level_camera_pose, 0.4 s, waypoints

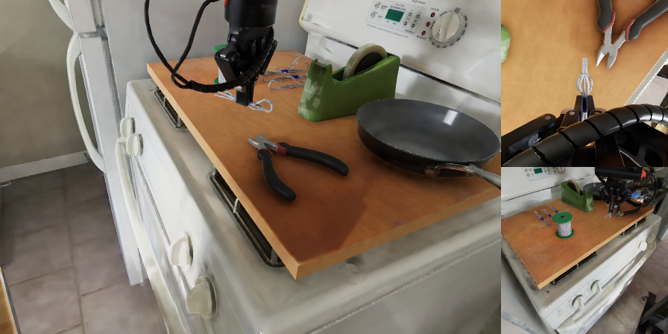R 1 213 522, -3 100 2, -58 0 -82, 8. Camera 336, 3 56 83, 100 -5 0
R500553381497600502442500418008

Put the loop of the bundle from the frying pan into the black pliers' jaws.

R495557383500600500424500435000
